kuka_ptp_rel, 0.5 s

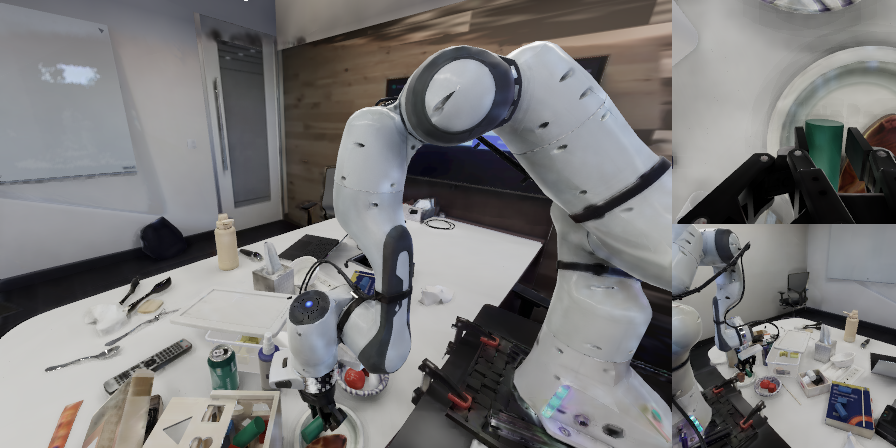R joints 34 47 -3 -130 -48 171 -10, 369 246 34, 5 -16 -99, -100 3 -6, 34. Camera 78 553 654, 62 -71 -34, -75 -67 3

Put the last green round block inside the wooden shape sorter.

PTP_REL {A1 0.38, A2 0.01, A3 -0.22, A4 -0.05, A5 0.61, A6 0.15, A7 -0.38}
GRIP(34.3)
